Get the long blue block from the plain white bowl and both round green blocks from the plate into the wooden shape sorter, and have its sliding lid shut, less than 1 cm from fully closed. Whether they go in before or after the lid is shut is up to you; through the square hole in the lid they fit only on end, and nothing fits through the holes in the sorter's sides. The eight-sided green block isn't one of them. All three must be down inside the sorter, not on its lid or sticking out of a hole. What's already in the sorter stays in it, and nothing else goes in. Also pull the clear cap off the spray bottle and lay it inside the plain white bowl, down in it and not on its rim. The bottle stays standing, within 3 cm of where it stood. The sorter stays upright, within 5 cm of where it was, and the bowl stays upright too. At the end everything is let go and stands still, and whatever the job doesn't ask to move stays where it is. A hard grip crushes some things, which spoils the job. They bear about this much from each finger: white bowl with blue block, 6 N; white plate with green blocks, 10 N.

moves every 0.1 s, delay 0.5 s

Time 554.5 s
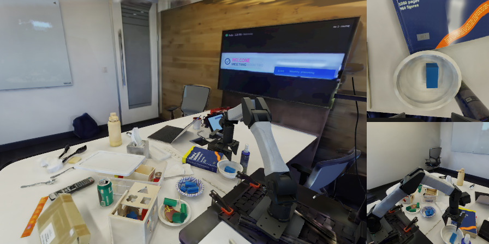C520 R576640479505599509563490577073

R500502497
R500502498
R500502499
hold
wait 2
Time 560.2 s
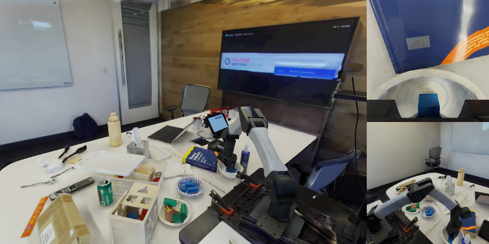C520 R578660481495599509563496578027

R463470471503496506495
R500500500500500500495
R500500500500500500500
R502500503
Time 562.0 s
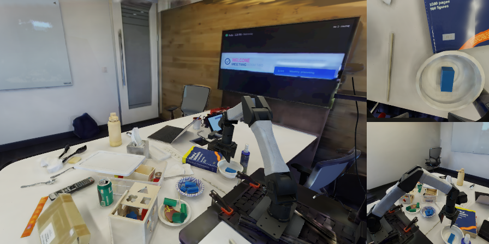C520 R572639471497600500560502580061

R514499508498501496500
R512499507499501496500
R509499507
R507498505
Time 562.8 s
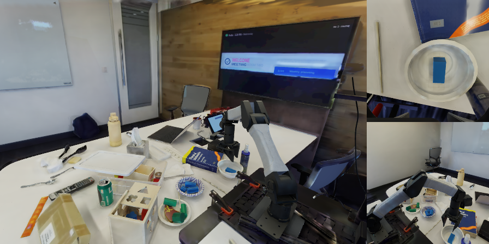C520 R578639473504600493562503578060

R503499502
R502500502
R500500501
hold
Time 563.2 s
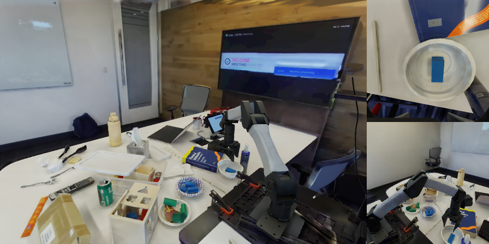C520 R578639474505600494562502578060

hold
R498513505501499502495
R496526510502500504495
R495538512503500506490
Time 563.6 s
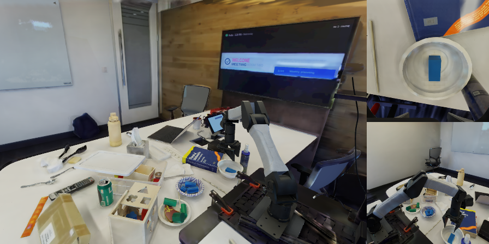C520 R579639475506600495563501578060

R493542511503500507495
R492538508502500508500
R492527502500499507505
R492524500499499507500
R493522501500500506500
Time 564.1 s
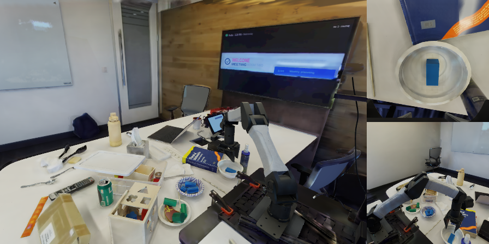C520 R579645478505600497562499578052

R494521501501500505500
R494519501501500505500
R494514498500500504500
R495513495498500504500
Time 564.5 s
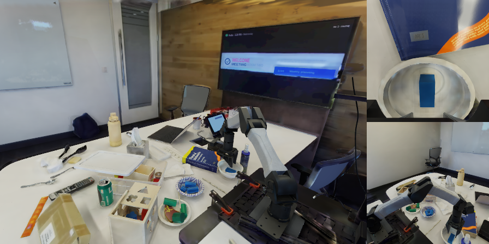C520 R579655481501600500562500579048

R496514493497500503500
R496515494498500503500
R496514497499500503500
R496512498500500503500
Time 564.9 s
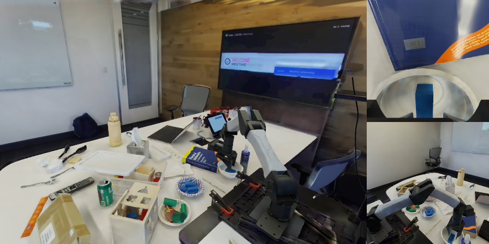C520 R578660483499600503562499579048

R496509497499500503500
R496507496499500503500
R496505496499500503500
R496504496499500503500
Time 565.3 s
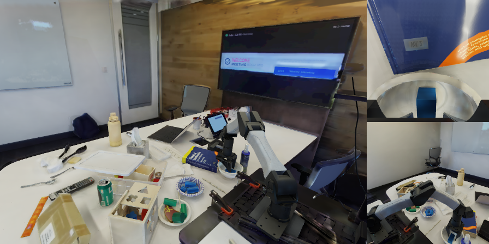C520 R578663482499600501562500579048

R496504496499500503500
R496504496499500503500
R496504496
R497503495
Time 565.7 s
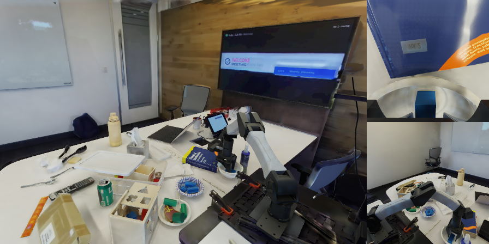C520 R578665482499600501562500579048

R499502496
R500501498
R500500500
hold
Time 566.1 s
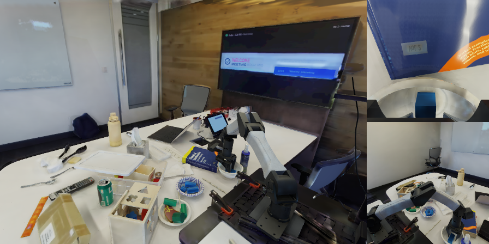C520 R577665482497600502562501579048

hold
R500500500500500500495
R500500500500500500495
R500500500500500500490
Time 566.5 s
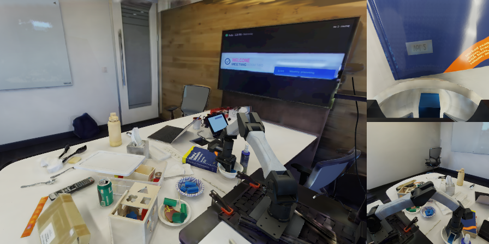C520 R577666481496600501562502579048

R500500500500500500490
R500500500500500500490
R501500500500500500490
R500500500500500500495
R500500500500500500490
R501500500500500500495
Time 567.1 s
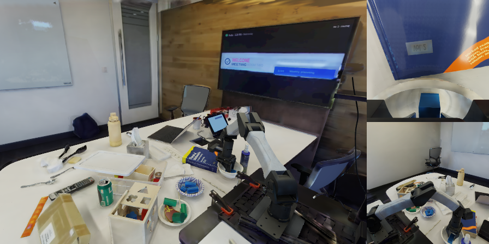C520 R577666481496600501562502579029

R501500500500500500495
R500491504502500500495
R500483508503500500505
R500477507503500500500
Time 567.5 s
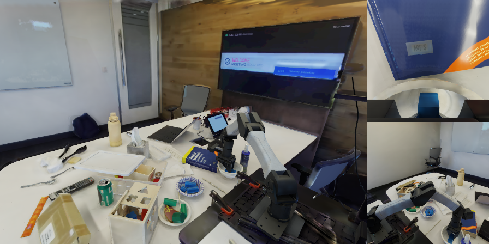C520 R577666481496600501562502579028

R500471507504500500500
R499456505504500501500
R497441501503499501500
R487424500506497503500
R477415500510495505500
R479432502510496504500
R469442492509494505500
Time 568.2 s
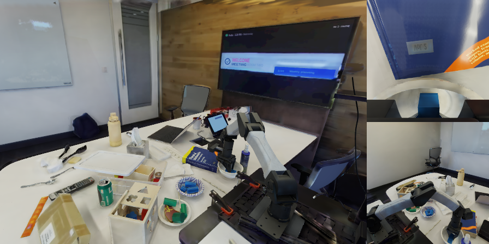C520 R577666480496600499562503579027

R459450477506493506500
R455457469504493506500
R454458476507494507500
R457461480508496507500
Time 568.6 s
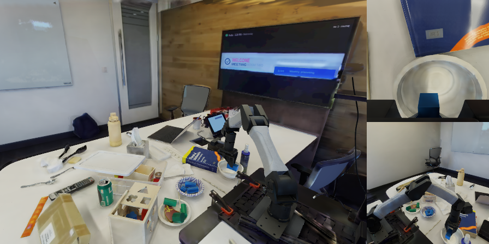C520 R576650476494600499561504579027

R470468487507499505500
R470472485506500505500
R467474481506499505500
R462473474505498505500
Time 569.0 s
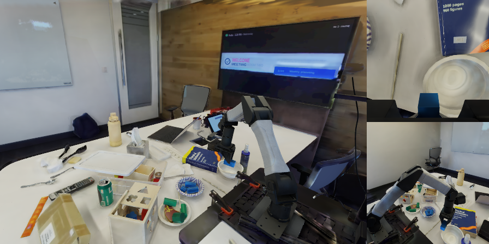C520 R565639466489599500553506584027

R468474483506499505500
R467475483506500505500
R467477480506500505500
R462478473505499506500
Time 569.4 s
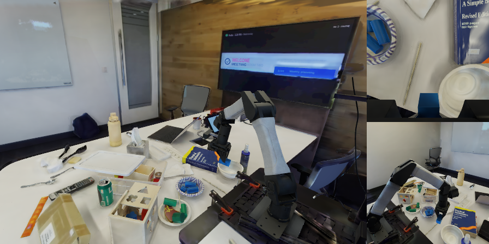C520 R559635461486599502551505586027

R469479481505499505500
R469479481505500506500
R468480479505500506500
R462480472505499506500
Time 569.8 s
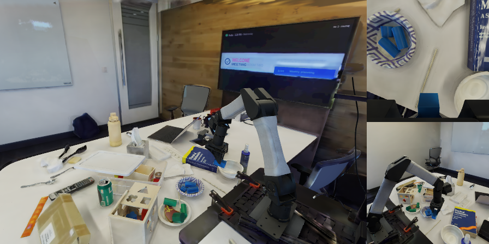C520 R550632452483599503548505588027

R469481479504500505500
R469481479504500506500
R468481478505501506500
R463481472505500506500
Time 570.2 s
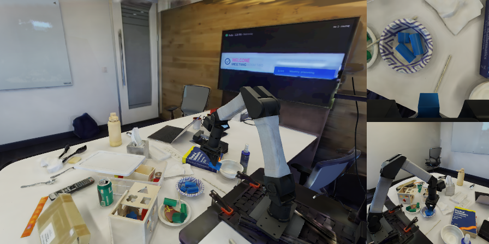C520 R542631445480598504545505589027

R470481479504500505500
R472482479504500505500
R470482477504501506500
R464482471505500506500
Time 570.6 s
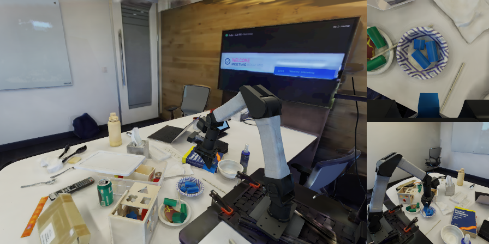C520 R534630438478597505542505590027

R472481478504500506500
R473482479504501505500
R472482478505501505500
R465482472505500506500
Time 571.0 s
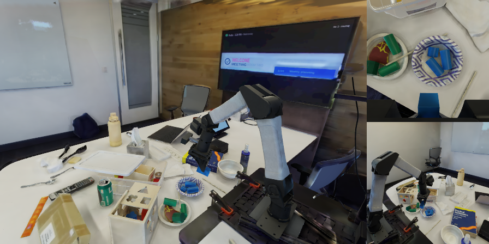C520 R526629430475597505539505592027

R474482478504501505500
R473482481504502506500
R469482482505502506500
R461481478505500507500
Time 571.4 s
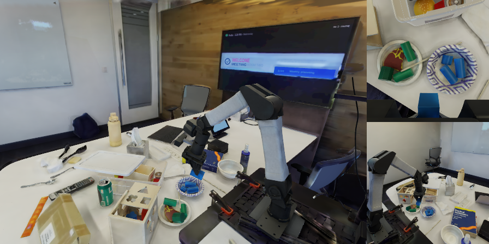C520 R516628422471596506536505593027

R467481481505500506500
R465481482505501506500
R463481481505502507500
R457482477505501507500
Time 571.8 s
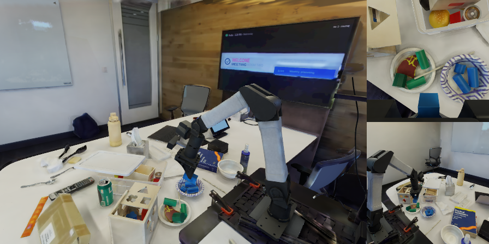C520 R508628414468595506533505594027

R466485483504501506500
R467487483504502505500
R466488480504502505500
R460487474504500506500
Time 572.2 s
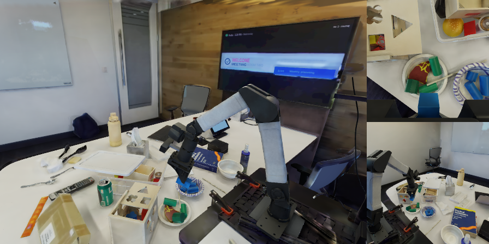C520 R501627407466594506530505595027

R467487480503501505500
R467486481503501505500
R465487480503502506500
R461487473504500506500
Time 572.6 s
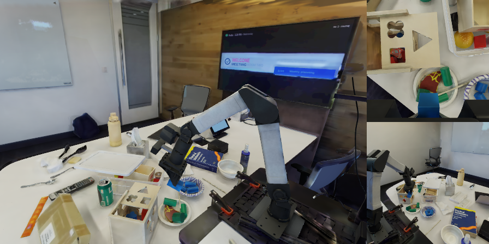C520 R493625399462592507527504596027

R468487477503501505500
R470487481503501505500
R472487485503502506500
R473487485503502505500
